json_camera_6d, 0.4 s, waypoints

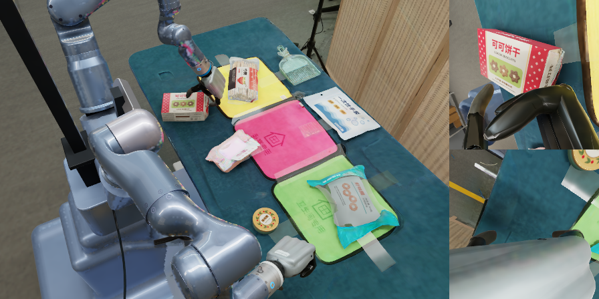R 158 291 843, 3 60 80, 57 -66 48, 84, tips -13 76 135, -19 147 143, -28 81 97, -43 83 85, -58 80 72. L -88 -180 1252, -56 60 57, 80 22 56, 87, tips 14 72 138, 21 148 144, 37 80 103, 46 81 82, 59 86 68. Camera 934, 0 -62 -78
{"right": {"position": [0.158, 0.291, 0.843], "rotation": [-0.820, -0.440, 0.366, 0.571, -0.664, 0.482], "gripper": 0.084, "thumb": [-0.013, 0.076, 0.135], "index": [-0.019, 0.147, 0.143], "middle": [-0.028, 0.081, 0.097], "ring": [-0.043, 0.083, 0.085], "little": [-0.058, 0.080, 0.072]}, "left": {"position": [-0.088, -0.180, 1.252], "rotation": [-0.210, -0.767, 0.607, 0.799, 0.223, 0.558], "gripper": 0.087, "thumb": [0.014, 0.072, 0.138], "index": [0.021, 0.148, 0.144], "middle": [0.037, 0.080, 0.103], "ring": [0.046, 0.081, 0.082], "little": [0.059, 0.086, 0.068]}}

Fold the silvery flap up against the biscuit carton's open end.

{"right": {"position": [0.158, 0.291, 0.843], "rotation": [-0.820, -0.441, 0.365, 0.571, -0.664, 0.482], "gripper": 0.090, "thumb": [-0.013, 0.076, 0.135], "index": [-0.019, 0.146, 0.144], "middle": [-0.028, 0.081, 0.097], "ring": [-0.043, 0.083, 0.085], "little": [-0.058, 0.080, 0.072]}, "left": {"position": [-0.099, -0.182, 1.249], "rotation": [-0.211, -0.766, 0.607, 0.802, 0.220, 0.556], "gripper": 0.085, "thumb": [0.014, 0.071, 0.139], "index": [0.021, 0.148, 0.144], "middle": [0.037, 0.080, 0.103], "ring": [0.046, 0.081, 0.082], "little": [0.059, 0.086, 0.068]}}
